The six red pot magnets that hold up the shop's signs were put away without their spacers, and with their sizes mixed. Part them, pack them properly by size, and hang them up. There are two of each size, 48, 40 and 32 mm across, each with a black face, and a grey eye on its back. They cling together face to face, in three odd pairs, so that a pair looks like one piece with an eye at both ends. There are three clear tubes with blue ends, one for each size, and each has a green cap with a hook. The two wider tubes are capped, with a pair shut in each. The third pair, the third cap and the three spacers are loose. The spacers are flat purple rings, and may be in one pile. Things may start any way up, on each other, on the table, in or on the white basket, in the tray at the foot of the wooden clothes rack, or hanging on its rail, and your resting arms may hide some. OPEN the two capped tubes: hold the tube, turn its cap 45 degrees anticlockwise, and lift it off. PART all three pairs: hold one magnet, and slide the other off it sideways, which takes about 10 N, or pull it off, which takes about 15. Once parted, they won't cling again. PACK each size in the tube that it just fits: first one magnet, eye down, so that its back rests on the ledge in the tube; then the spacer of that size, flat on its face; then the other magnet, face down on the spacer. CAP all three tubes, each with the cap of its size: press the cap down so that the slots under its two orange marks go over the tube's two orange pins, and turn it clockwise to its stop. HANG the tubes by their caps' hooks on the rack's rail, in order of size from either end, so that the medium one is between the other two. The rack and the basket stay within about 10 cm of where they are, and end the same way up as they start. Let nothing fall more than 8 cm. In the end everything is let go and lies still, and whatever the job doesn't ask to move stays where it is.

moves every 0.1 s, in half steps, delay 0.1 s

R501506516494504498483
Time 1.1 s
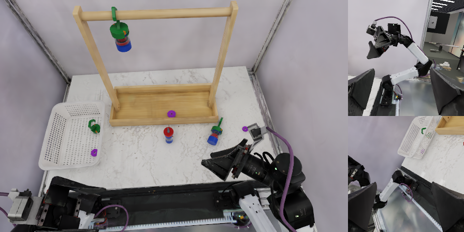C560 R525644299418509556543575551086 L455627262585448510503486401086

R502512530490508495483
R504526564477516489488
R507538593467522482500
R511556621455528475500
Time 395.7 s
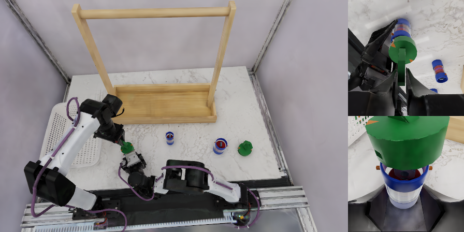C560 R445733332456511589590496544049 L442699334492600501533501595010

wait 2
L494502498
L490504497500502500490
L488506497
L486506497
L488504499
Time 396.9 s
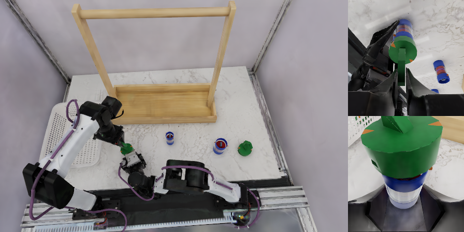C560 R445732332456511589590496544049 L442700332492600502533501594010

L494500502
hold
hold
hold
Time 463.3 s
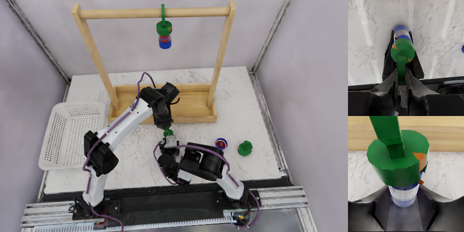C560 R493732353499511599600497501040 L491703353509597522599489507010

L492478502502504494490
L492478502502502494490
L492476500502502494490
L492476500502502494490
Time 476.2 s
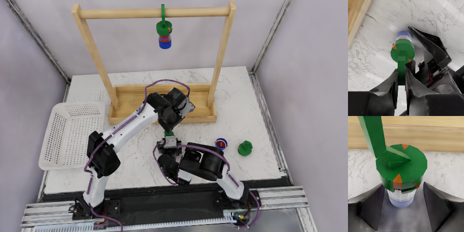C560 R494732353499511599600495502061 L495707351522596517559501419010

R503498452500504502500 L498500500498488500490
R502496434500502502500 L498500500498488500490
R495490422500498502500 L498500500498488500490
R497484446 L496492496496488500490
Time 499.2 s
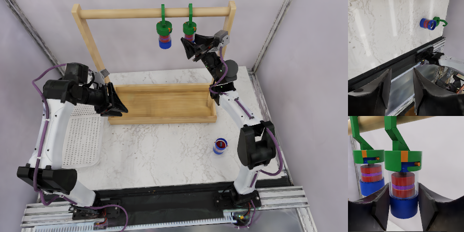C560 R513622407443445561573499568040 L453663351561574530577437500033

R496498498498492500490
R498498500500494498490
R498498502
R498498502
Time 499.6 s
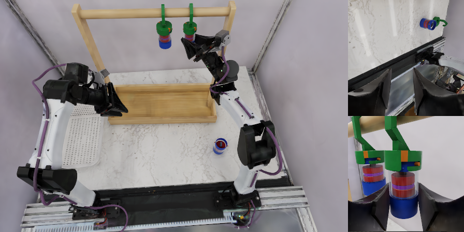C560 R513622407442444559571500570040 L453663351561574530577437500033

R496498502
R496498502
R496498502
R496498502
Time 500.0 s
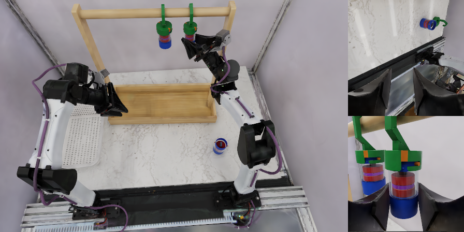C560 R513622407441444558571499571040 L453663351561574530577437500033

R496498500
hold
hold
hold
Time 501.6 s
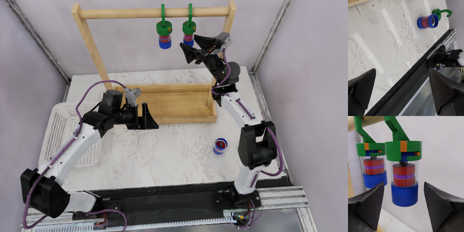C560 R516627405440448560570500571063 L481688346574558533567437460083

R575594418471498476500 L609504520567518478500
R573606412464496470500 L611506521567518478500
R567616416454496463477 L613518521567518478500
R563626422448496459477 L615532517565520480500
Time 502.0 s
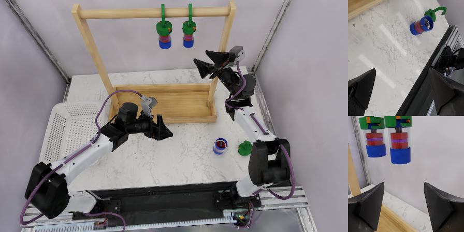C560 R530637392436463568572502569058 L496696344583544534556444438083

R556632431446496459482 L617534515567520480500
R552640437444496461500 L621526513571522478500
R548644441444496463500 L626526509574524474500
R547644443444496465500 L628528506576526472500
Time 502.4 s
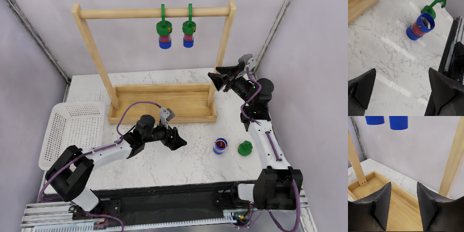C560 R540646382434488574574501567041 L513710342589534530542457420083

R546640441446496467500 L628534502572524474500
R546630439448496467500 L628534500570524474500
R546616435452496467500 L626516503568524472500
R546600433456494467500 L626500509566522470500
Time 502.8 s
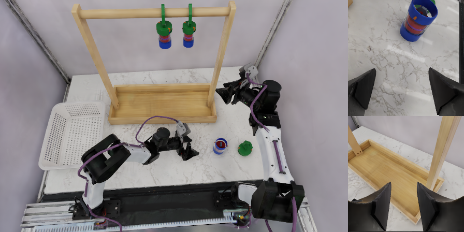C560 R549663374436517575577506564041 L530729338595525521527475407083

R550592427458494465500 L606488508558518471500
R551592423458494463500 L594486504550518475500
R559600415452494461500 L570480500537514480500
R567608410446496457500 L556476499529510484500
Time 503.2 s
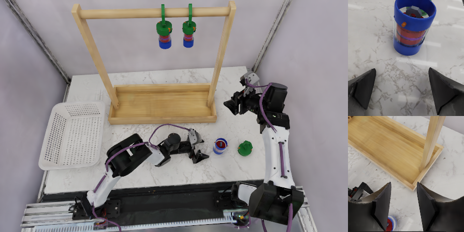C560 R558673365442541571578504562041 L542735339598515515517492402083

R582618407441498452500 L538474500519506487500
R590630403435500450500 L528472500515504489500
R592634403433500450500 L524470499511502489500
R592628405435500452500 L522470499511502491500
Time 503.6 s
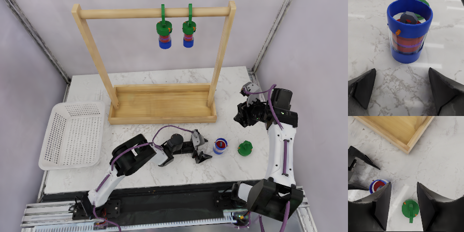C560 R571688353457570557581502559041 L544735339598513514515496401083

R585614413441500454500 L520472499511502491500
R579608416444500459500 L520472499511502491500
R563600424450500469500 L518474499509500490500
R550594429453500475500 L512482499506500494500
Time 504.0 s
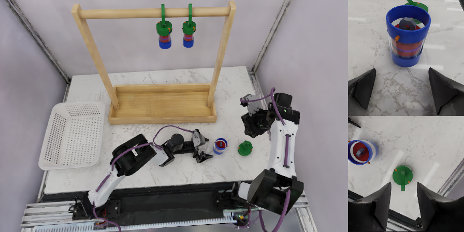C560 R583700344476589540582497557041 L546733339599510513513499401083

R533578444463500486500 L506492500
R519562455470500492500 L500498504
R508548466478500499500 L498502506
R500538472484500503500 L498502506
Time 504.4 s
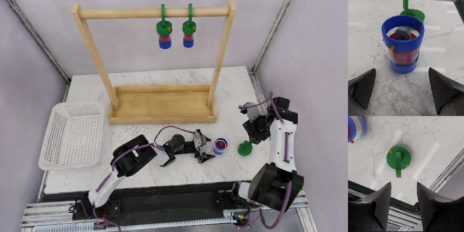C560 R588706339484594530582496557041 L547732338599508513513500401083

R495534476486498505500 L498502504
R493534478486498507500 L498502504
R491532479488498507500 L498502504
R491532479488498507500 L498502504
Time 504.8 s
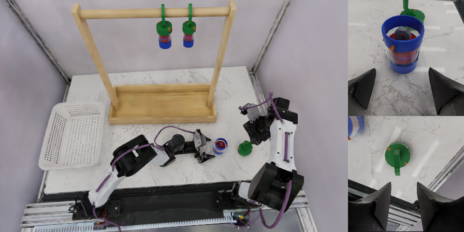C560 R588706338485595529582496557041 L547732338599508513513500401083

R491528481488498507500
R493516490494498506500
R494506494
R496502498
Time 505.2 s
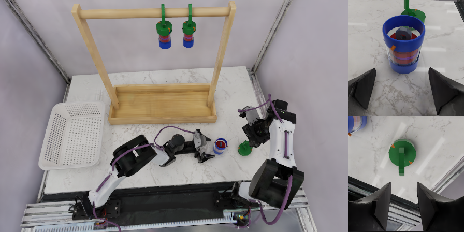C560 R588710336483596524582501558041 L547732338599508513513500401083

R496498500
R496498500
R496498500
R496498502
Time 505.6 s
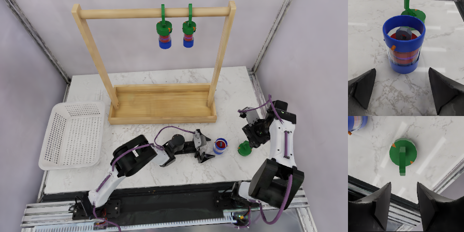C560 R587710336482596523582501558041 L547732338599508513513500401083

R498498502
R498498500
hold
hold
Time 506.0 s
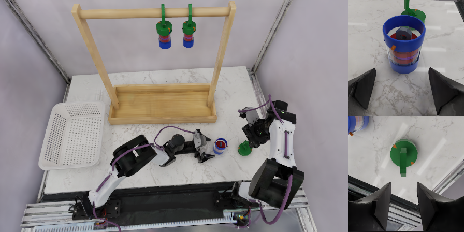C560 R587710336481595523582502558041 L547732338599508513513500401083

R500506506502502498500 L514506501
R499514512 L526508502496498502500
R495532518504502496500 L548510505
R494546526506502496500 L562512502
R494552528504502496500 L556510493498502502500
R494548528504502496500 L543510486
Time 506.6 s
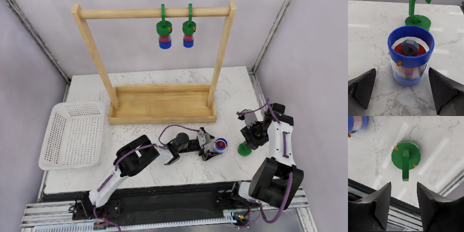C560 R586716335480595523582503558041 L555731341599506514514501401083

R496534528 L521512487
R499526520502502496500 L510510493
R501514518 L506508494
R503510516 L506508494
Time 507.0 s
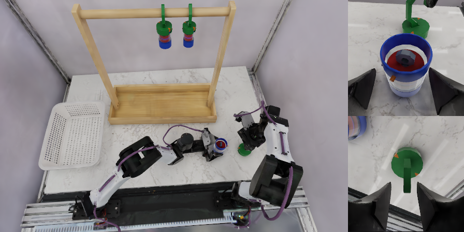C560 R585720337481595524582502558041 L557732340599508514514501401083

R501508512 L506506492
R501508510 L506506492
R501508510 L506504492
R501508510 L504502492
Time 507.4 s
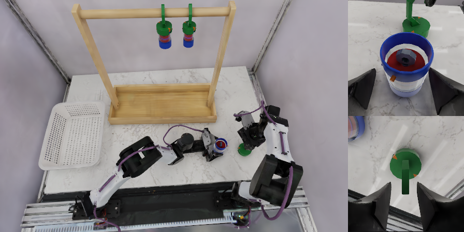C560 R585720338481595524582502558041 L557733340599508514514501401083

R502508508 L504500494
R504504504
R504502502
hold
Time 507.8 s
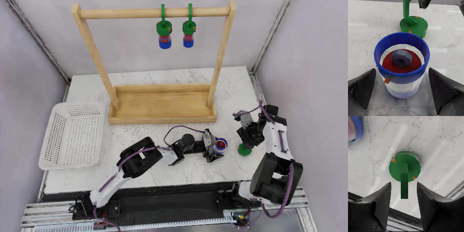C560 R585721339482595524582501557041 L558733339599508513513501401083

hold
hold
R500500498498500500460 L498500502500500500460
R500500498498500502460 L498500502500500500460
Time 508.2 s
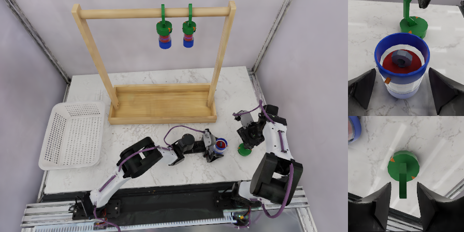C560 R585721339483595524582501557027 L558733339599508514514500401073

R500500498500500502473 L500500502500500500460
R498498498500500502491 L498500502500500500460
R498498498500500502491 L498500502500500500460
R498498498500500502491 L498500502500500500460
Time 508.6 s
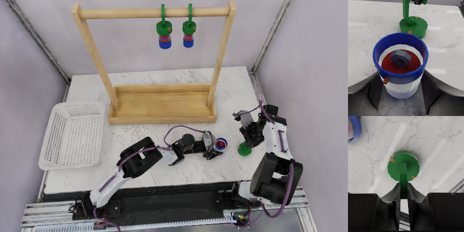C560 R585721339483595524582501557010 L558733339599508513513500401056

R498498498
R498500498
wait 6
R494492496498500502491
R492484492496500504491
R487462487494502504491
R481438487494504506491
R468406496500510506491
R457382508508512506491
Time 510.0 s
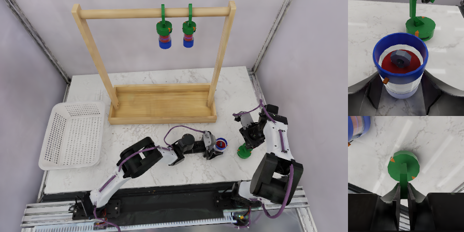C560 R583717336480596519583507556010 L558733339599508513513500401056

R433376510514516509491
R419380509515520511491
R407406511515522513491
R403426512515522513491
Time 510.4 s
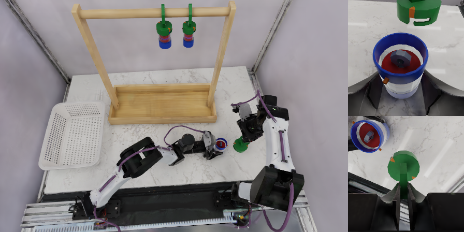C560 R572701338477594526585507552010 L558733339599508513513500401056

R415454511513520513491
R429470514515518511491
R455482517516516507491
R471494520516512503491
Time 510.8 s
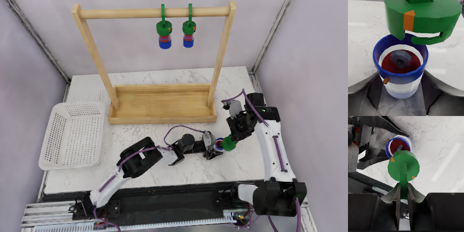C560 R560697337473592529587511548010 L558733339599508513513500401056

R485502517512508501491
R493504516510504499491
R499498518512504499491
R501494520512502497491
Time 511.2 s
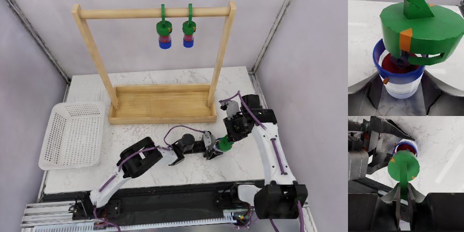C560 R558699336472592529588512546010 L558733339599508513513500401056

R501492520512502497491
R501490520512502497491
R501490520512502497491
R501490520514502497491
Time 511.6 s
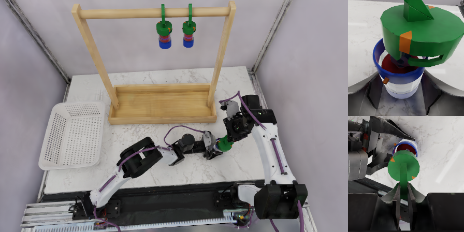C560 R558699337472592529588512546010 L558733339599508513513500401056

R503492518512502497491
R503494512510502497491
R504498506
R504502502
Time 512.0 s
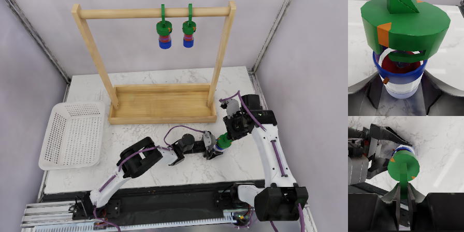C560 R558698339473590535588509546010 L558733339599508513513500401056

R502502498
R502502498
hold
hold
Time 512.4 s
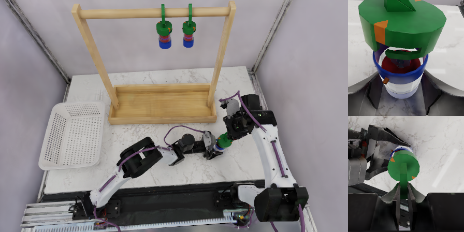C560 R558698339474590535589508546010 L558733339599508513513500401056

hold
R500502498
R498504498
R498506498498502500491
R496508500
R494510500
R494512502
R496514502
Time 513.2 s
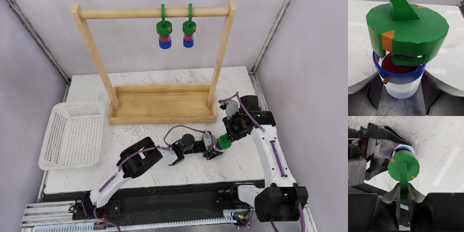C560 R558700338474591533589509545010 L558733339599508513513500401056

R498512504
R500508504502502500491
R500506504
hold
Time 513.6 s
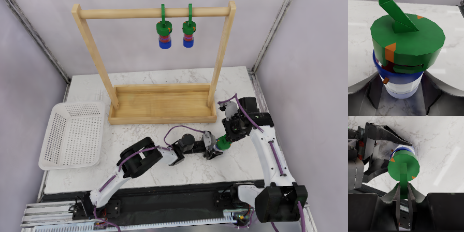C560 R558702339474591533589509545010 L558733339599508513513500401056

hold
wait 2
R498502500
R496502502
R494502502
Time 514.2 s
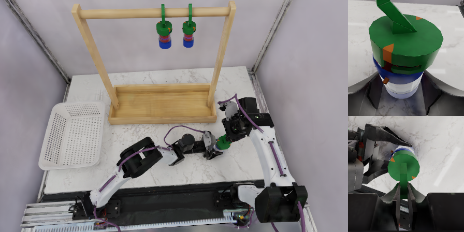C560 R557702339474590534589509544010 L558733339599508513513500401056

R492502504
R492502504
R490502505
R492502506
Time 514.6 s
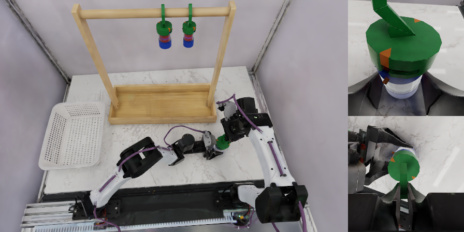C560 R556702339475590534589508545010 L558733339599508513513500401056

R494502506
R496502504
R496502504
R494502504496500500491
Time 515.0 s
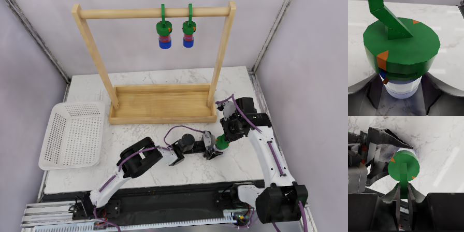C560 R556702339475590535589508544010 L558733339599508513513500401056

R494502504
R492502506494500494491
R490496505494500492491
R488492505493500488491
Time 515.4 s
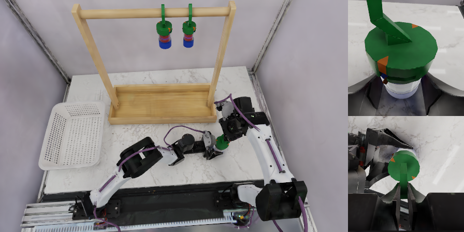C560 R555704340478592532589506545010 L558733339599508513513500401056

R488488505491500485491
R490490505491502485491
R492490504493502486491
R494490502497502490491
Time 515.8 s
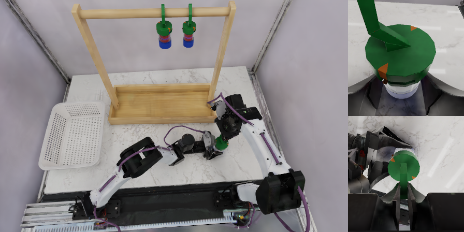C560 R554705341486595527589500545010 L558733339599508513513500401056

R496492502496502492491
R500492502
R502492500
R504492500
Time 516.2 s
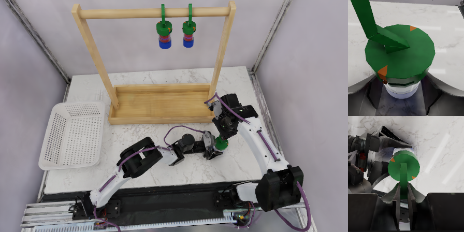C560 R553705341489596526589498545010 L558733339599508513513500401056

R504492500
R504492500
R504492500
R504492500
R504492500
R502492498
R502494498
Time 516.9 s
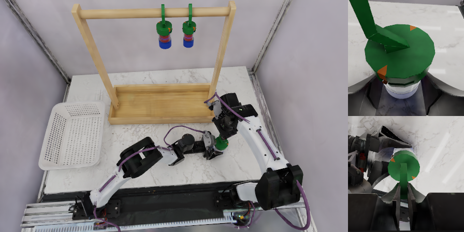C560 R553705341489596525589498545010 L558733339599508513513500401056

R502494500
R502496500
R502496500
hold
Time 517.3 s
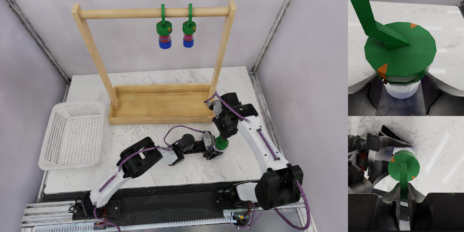C560 R553704341489596525589498545010 L558733339599508513513500401056

hold
R500504498
R502510498
R502514498
R502518498
R500518498
R500518498
R500518498
R502518498
R502518498
R500514498
R500512496
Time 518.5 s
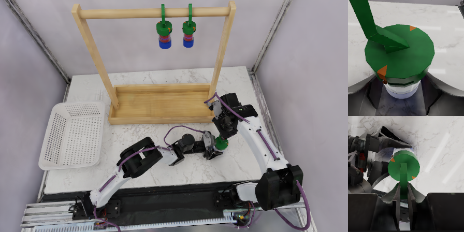C560 R553705341489596527589498545010 L558733339599508513513500401056

R500512498
R502512498
R500510498
R500506500
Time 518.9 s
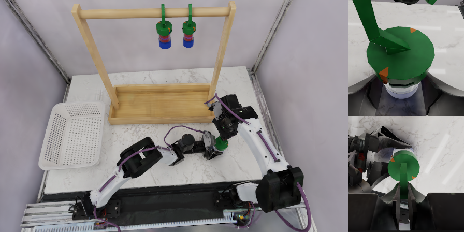C560 R553706341489596527589498545010 L558733339599508513513500401056

R500506500
R500506500
R500506500
R500506500
R500504500
R500504500
R500506500
R500506500
R500506500
R500506500498508500491
R500504500498516500491
R500504500498528500491
R500504500498542500491
R502504498498556500491
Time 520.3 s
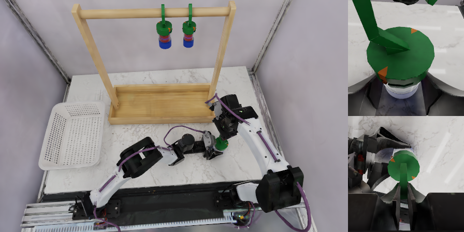C560 R553706341491596528592498538010 L558733339599508513513500401056

R502504498498566500491
R502504498498570500491
R502504498498570498491
R502504496498572498491
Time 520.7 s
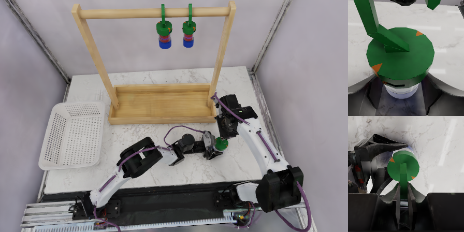C560 R554706341499595530599498510010 L558733339599508513513500401056

R500504496498572498491
R500504496496572498491
R500504496496572500491
R498504496496564500491
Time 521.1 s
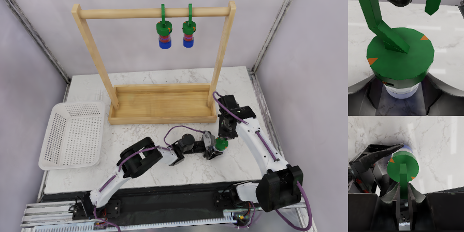C560 R555706341509595529598497479010 L558733339599508513513500401056

R498504496496556500491
R496504496496542500491
R496502498496532500491
R496502498496528502490
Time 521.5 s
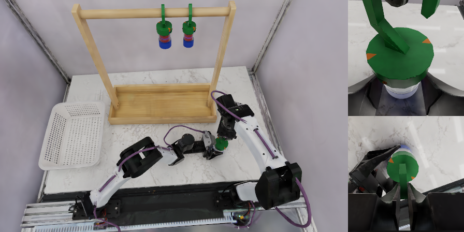C560 R555706341514595527593496464010 L558733339599508512512500401056

R496504498496524502490
R496502498496522502490
R496502498498520502490
R496502498498520502490
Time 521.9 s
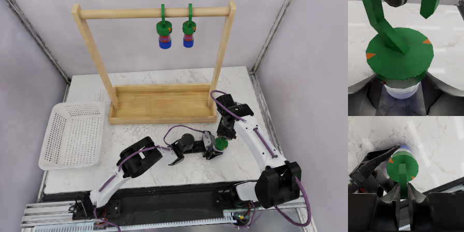C560 R555706341515595527592496462010 L558733339599508512512500401056

R496504498498518502490
R496502498498518502490
R496502498498518502490
R496504498496516502490
R496502498498516502490
R496502498498516502490
R496502498498516502490
R496502498498516502490
R496502498498516502490 L502500504500498500522
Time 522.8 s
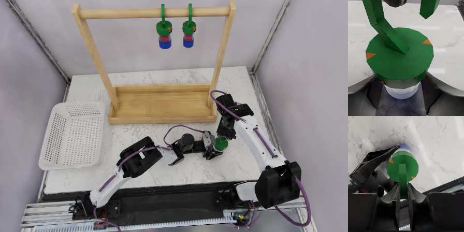C560 R555706341515595527592496461010 L558733339599508512512500401056

R496504498496516502490 L502500504500498500522
R496502498498516502490 L500500502500498500521
R498502498496510500490 L502494494502506496500
R498502498496508498491 L505490486504510496500
